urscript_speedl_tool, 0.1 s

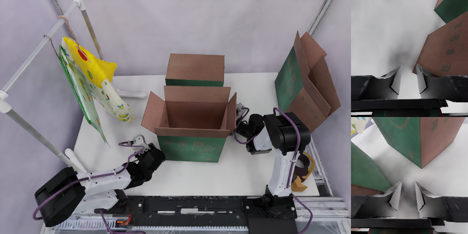R 185 928 535, -70 22 68, 72 23 66, 39. L -135 916 369, 0 58 81, 87 -39 28, 39. Camera 953, -4 85 53, 100 5 0

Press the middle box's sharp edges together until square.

speedl(in_tool([0.000, 0.000, 0.000, 0.00, 0.00, 0.00]), a=5) # right
rq_move(136) # right
speedl(in_tool([-0.002, 0.003, -0.002, 0.00, 0.00, 0.00]), a=5) # left
rq_move(138) # left
